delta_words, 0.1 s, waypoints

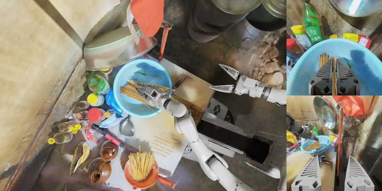R 396 1158 184, -84 39 38, 40 -2 92, 119. L -27 1244 138, -63 64 43, 56 -1 83, 15. Camera 1379, 0 100 7, 100 0 0

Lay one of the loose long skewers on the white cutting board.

L left 3 down 3 tipaway 0 open 1
